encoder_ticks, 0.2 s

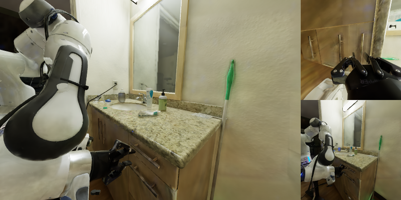R joints -69 57 -33 -110 107 91 -65, 116 -591 -84, 89 -26 -37, 35 -14 93, 42. Camera -176 -797 202, 91 39 -14, 40 -92 3
1267,2700,1668,793,3270,3080,1312,42

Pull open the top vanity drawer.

1270,2684,1672,779,3279,3080,1320,43
